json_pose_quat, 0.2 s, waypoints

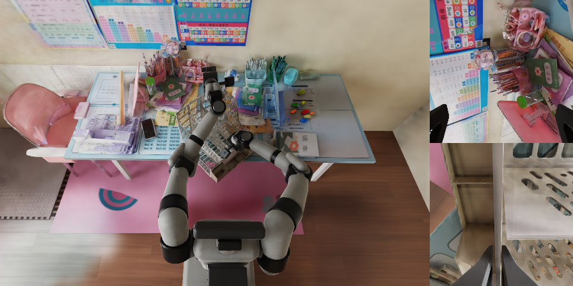R 527 -98 88, 14 -16 -98, 74 68 0, 7. L 744 70 391, 87 17 -47, -46 -8 -88, 90. Camera -115 42 1220, 51 -1 -86, 0 -100 1
{"right": {"position": [0.527, -0.098, 0.088], "rotation": [0.094, 0.400, 0.910, -0.044], "gripper": 0.007}, "left": {"position": [0.744, 0.070, 0.391], "rotation": [0.400, -0.659, 0.548, -0.324], "gripper": 0.090}}

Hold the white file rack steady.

{"right": {"position": [0.527, -0.097, 0.085], "rotation": [0.094, 0.400, 0.911, -0.044], "gripper": 0.000}, "left": {"position": [0.750, 0.067, 0.380], "rotation": [0.395, -0.658, 0.552, -0.326]}}
